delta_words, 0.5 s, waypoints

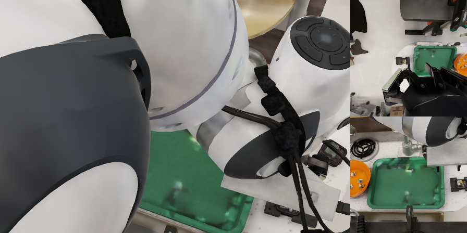R 137 774 315, -1 100 0, -95 -1 31, 54. Camera 954, 0 88 48, 100 0 0

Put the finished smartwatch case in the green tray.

R right 67 down 128 away 20 tipaway 0 open 1
